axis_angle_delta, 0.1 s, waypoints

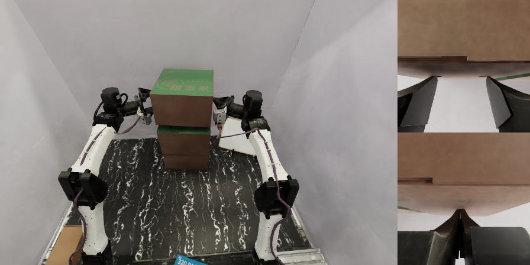R 554 -121 445, 47 88 -5, 7 1 100, 0. L 567 151 430, 44 -90 -6, -11 1 -99, 75. Camera -78 -56 867, 71 0 -71, 2 -100 1

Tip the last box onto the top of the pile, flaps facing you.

right position: -0.4 0.8 0.6; rotation: 0.22 -0.69 0.69 2.4
left position: -0.8 -1.0 1.5; rotation: -0.13 -0.71 -0.69 3.8; gripper: 7.6
